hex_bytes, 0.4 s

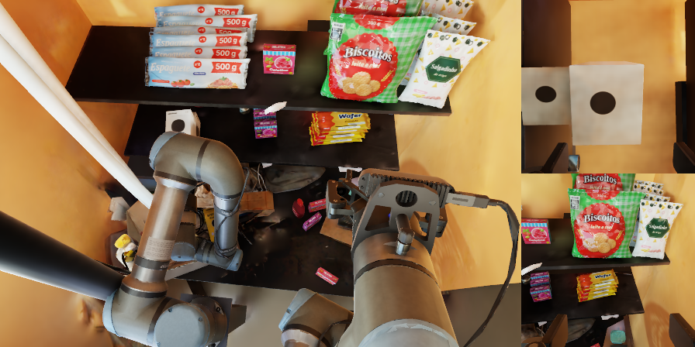R 162 438 177, 24 58 78, 97 -11 -22, 88. L -314 955 446, -8 -1 100, 0 -100 -1, 88. Camera 1462, -5 92 40, 100 5 0

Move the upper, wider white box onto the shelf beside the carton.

8008008008008008000008C67AF80080680A7FB000
